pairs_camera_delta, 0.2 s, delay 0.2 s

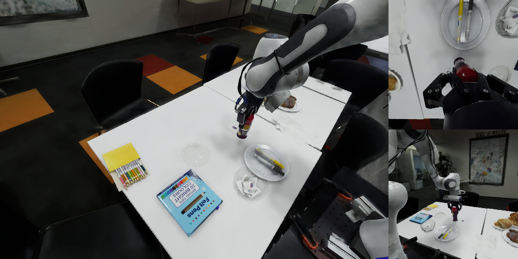R 218 -26 747, -6 72 69, -71 46 -53, 53. Camera 607, 8 -70 -71

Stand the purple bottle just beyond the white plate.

position x=-6 y=+39 z=+3 rotation rx=+1.0 ry=-0.1 rz=+1.2 grip=-39
